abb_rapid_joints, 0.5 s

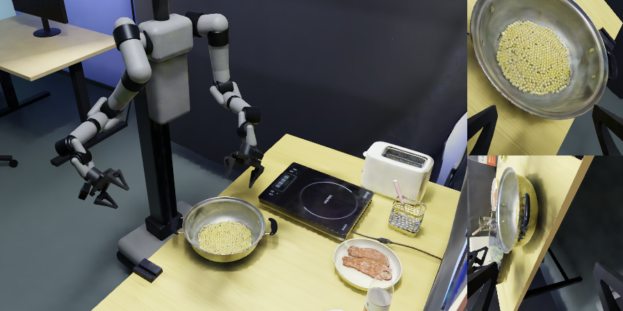R joints 42 13 71 -114 71 82 -30, 252 -429 137, 84 26 -48, -37 -39 -85, 89. L joints 0 4 -25 -103 14 60 -22, 508 -100 152, 29 -73 -62, -62 -64 46, 89. Torso joints 720. Base. Camera 1322 -1031 1107, -55 61 -56, 74 67 0
T_ROB_R: MoveAbsJ [41.5,13.2,71.4,-114.4,70.8,81.6,-29.8], vmax, fine, tool0;
T_ROB_R: g_MoveTo 89.4;
T_ROB_L: MoveAbsJ [0.3,4.0,-25.4,-103.4,14.5,60.2,-22.0], vmax, fine, tool0;
T_ROB_L: g_MoveTo 89.3;
Set_torso [720.0];
Set_base [0.0,0.0,0.0];

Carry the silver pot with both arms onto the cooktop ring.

T_ROB_L: g_MoveTo 89.1;
Set_base [22.6,11.8,-0.6];
